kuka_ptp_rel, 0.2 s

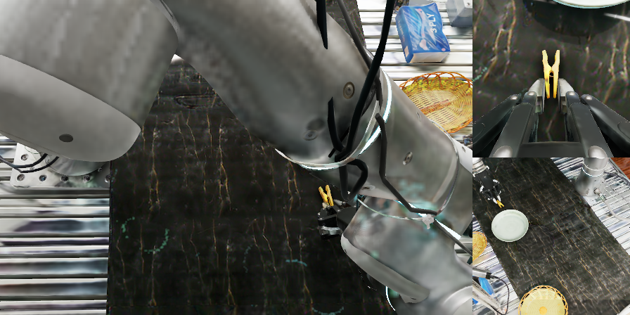R joints -37 -47 13 88 19 24 -135, 508 -202 16, -7 54 -84, 99 13 0, 13. Camera 275 -376 842, 6 34 -94, 99 -12 2

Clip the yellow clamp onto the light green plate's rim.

PTP_REL {A1 -0.09, A2 0.70, A3 0.05, A4 0.03, A5 0.03, A6 -0.66, A7 0.20}
GRIP(0.0)
